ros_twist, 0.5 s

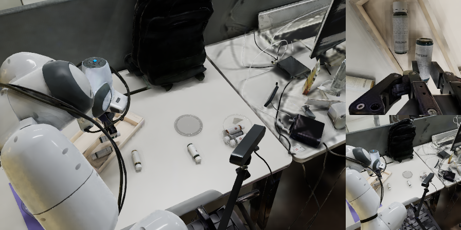R 593 -112 63, 1 2 -100, 100 3 1, 20. Camera -171 6 1002, 59 -30 -75, -44 -90 0

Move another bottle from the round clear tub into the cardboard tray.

twist: {linear: {x: 0.000, y: 0.000, z: -0.018}, angular: {x: 0.00, y: 0.00, z: 0.00}}
gripper: {position: 0.011}
